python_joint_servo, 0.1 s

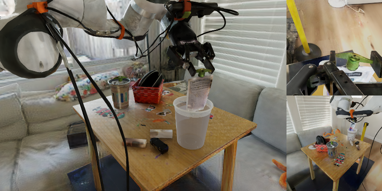R joints 1 31 3 -59 -53 67 -71, 608 -195 242, -35 -75 -57, -91 42 0, 55. Camera 136 -454 391, 64 67 -39, 71 -70 -3
arm.servo_j([0.022, 0.548, 0.044, -1.032, -0.933, 1.174, -1.242])
arm.gripper.move(0.055)

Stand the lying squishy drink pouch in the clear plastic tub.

arm.servo_j([-0.005, 0.481, 0.065, -1.220, -0.873, 1.257, -1.131])
arm.gripper.move(0.015)
